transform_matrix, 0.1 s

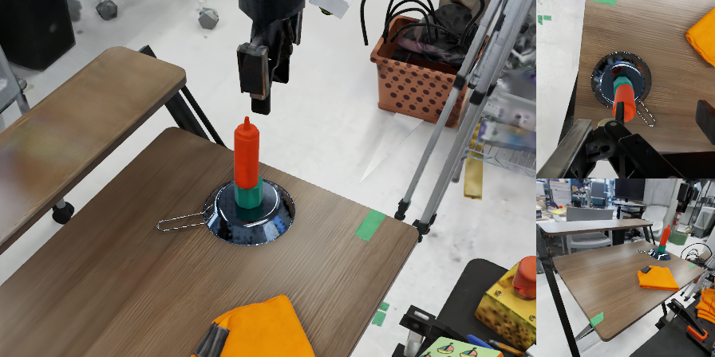R 612 -183 252, -4 7 -100, -26 96 7, 66. Camera 218 393 813, 40 -58 -71, -82 -57 0
matrix: -0.965 -0.259 -0.036 0.612 -0.261 0.963 0.066 -0.183 0.018 0.073 -0.997 0.252; gripper: 0.066

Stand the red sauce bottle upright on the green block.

matrix: -0.966 -0.256 -0.035 0.613 -0.258 0.964 0.068 -0.183 0.016 0.075 -0.997 0.254
